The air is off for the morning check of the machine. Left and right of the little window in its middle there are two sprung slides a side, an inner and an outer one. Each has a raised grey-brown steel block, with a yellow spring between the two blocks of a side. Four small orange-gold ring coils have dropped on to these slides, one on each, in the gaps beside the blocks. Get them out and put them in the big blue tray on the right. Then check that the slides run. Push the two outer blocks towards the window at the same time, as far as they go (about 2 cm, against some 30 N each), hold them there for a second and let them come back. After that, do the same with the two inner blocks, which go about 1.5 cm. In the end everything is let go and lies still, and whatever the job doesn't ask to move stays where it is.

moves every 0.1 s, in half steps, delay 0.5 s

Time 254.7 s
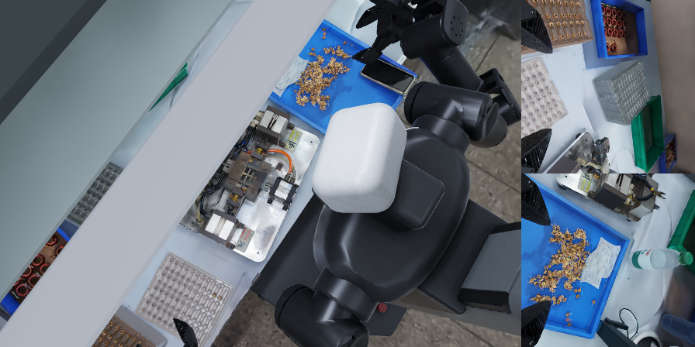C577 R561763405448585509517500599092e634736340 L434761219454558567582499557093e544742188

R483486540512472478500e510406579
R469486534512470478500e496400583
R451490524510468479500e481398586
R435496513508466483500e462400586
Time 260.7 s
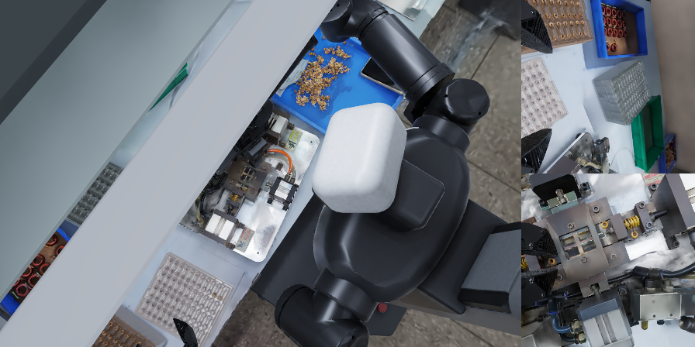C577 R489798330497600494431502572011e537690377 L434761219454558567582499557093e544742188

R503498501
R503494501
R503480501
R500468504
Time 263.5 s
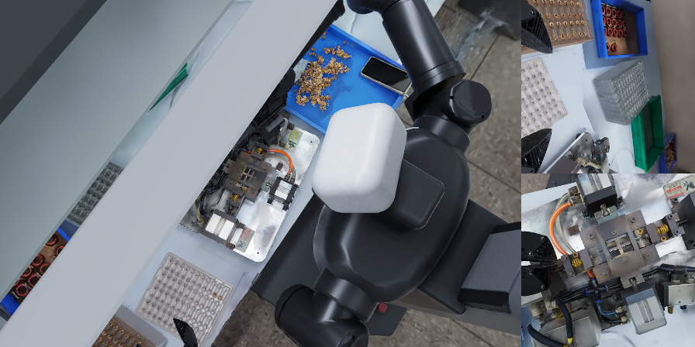C577 R503783343497600494432502573000e551679388 L434761219454558567582499557093e544742188

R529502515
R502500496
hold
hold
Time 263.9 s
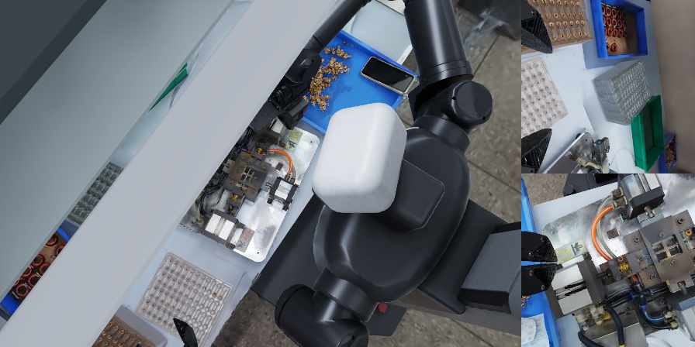C577 R515783352499600497433502574000e564677394 L434761219454558567582499557093e544742188

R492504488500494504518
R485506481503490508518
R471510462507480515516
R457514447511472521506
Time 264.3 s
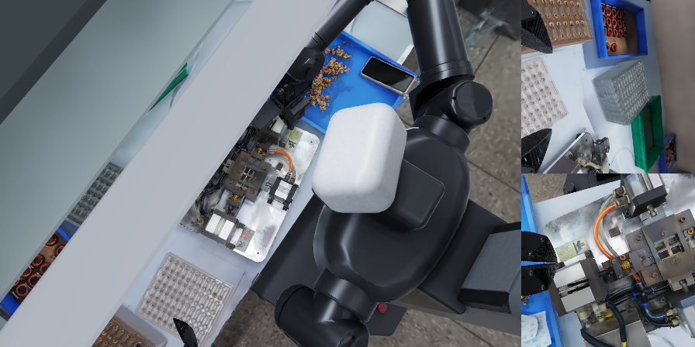C577 R517783354499600497433501575000e566677394 L434761219454558567582499557093e544742188

R454522439512466523500
R458528441514468522500e435516473
R468538449514472517500e438522470
R478544457513476513500
R486536471508484509500
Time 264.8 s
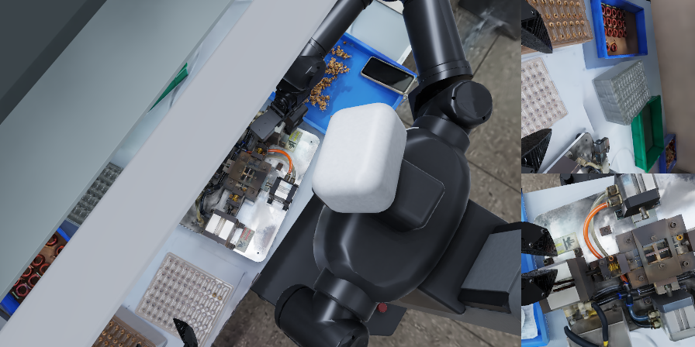C577 R512784349491600501427492567016e562678393 L434761219454558567582499557093e544742188

R495526482503490505500
R497514495
R501506497
hold
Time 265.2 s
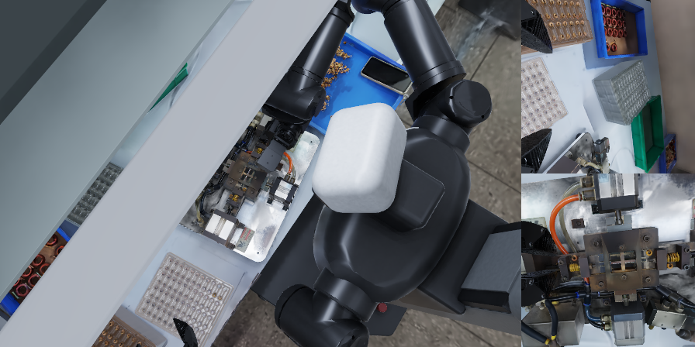C577 R502790339474596507417474549017e551681388 L434761219454558567582499557093e544742188

hold
R497510502
R495518503
R499524503
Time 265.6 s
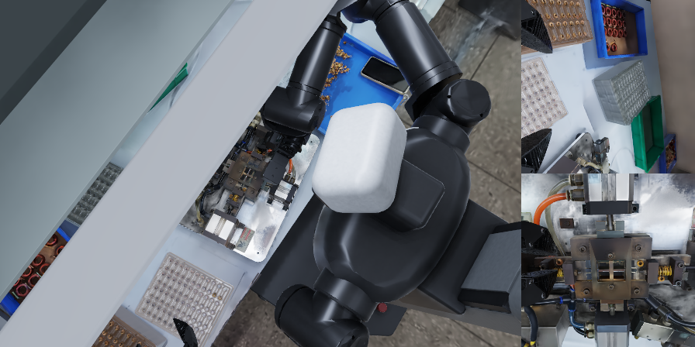C577 R501794335471595508415470543017e547685385 L434761219454558567582499557093e544742188

R500526500
R500522500
R503518501
R503512501
R504508500
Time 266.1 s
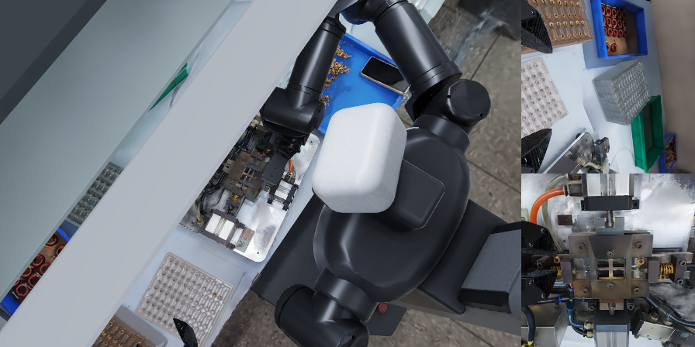C577 R500796336470595508415469543017e546686385 L434761219454558567582499557093e544742188

R504508500
R504508500
R503508498502500499482
R503508498502500499482
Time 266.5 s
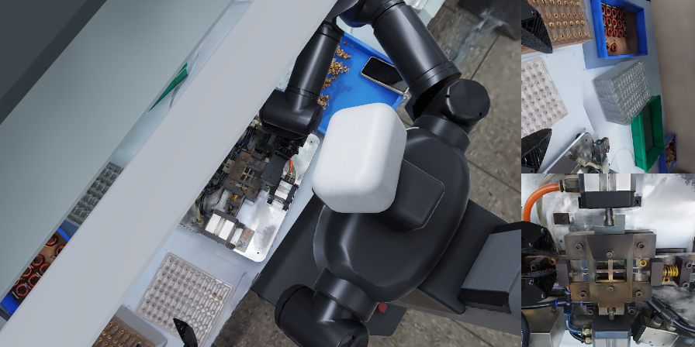C577 R499799336470595508415469543017e546688384 L434761219454558567582499557093e544742188

R502506499500500500487
R499504503500502500492
R499504503500502500492
R498502501500500500492
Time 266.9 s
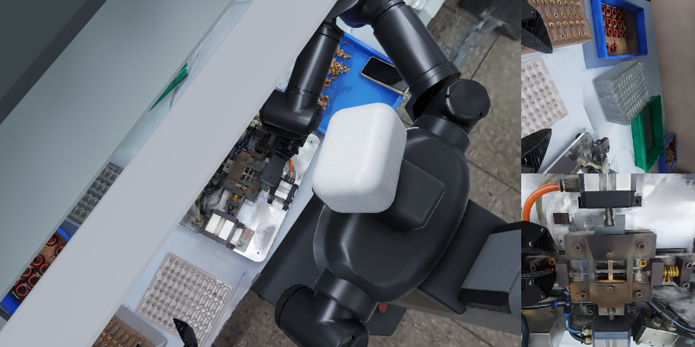C577 R500799336470595508415469543015e546688384 L434761219454558567582499557093e544742188

R498500501
R499496503
R499482503
R499468503
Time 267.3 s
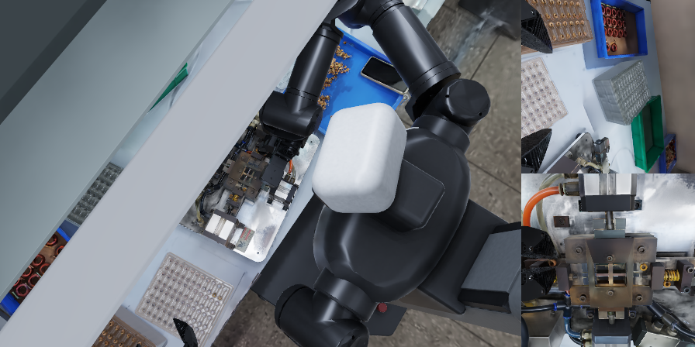C577 R500800335471595508415470542008e545688384 L434761219454558567582499557093e544742188

R498464504
R497466502
R498480501
R500492500
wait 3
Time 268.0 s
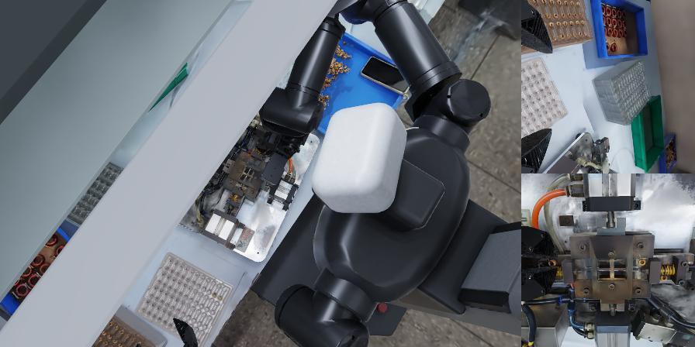C577 R500794336471595508415470543008e546685385 L434761219454558567582499557093e544742188

R503488505
R504476507
R524460523499502498492
R544452539497504495492
R570466557497506488492
R586482568499506484492
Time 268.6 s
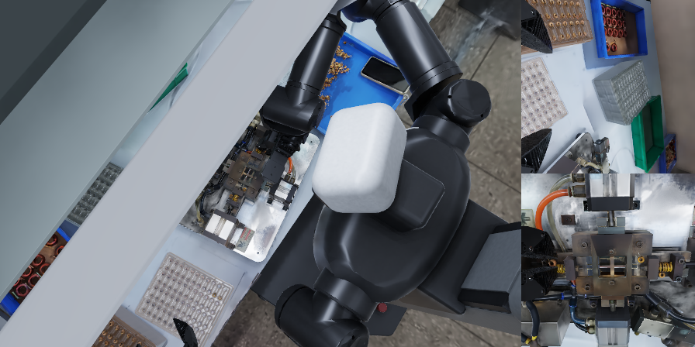C577 R500792336471595508415470542008e547683386 L434761219454558567582499557093e544742188

R601494573500508481492
R600496571499508484492
R601510566500508481492
R604522559500510478492e578484507
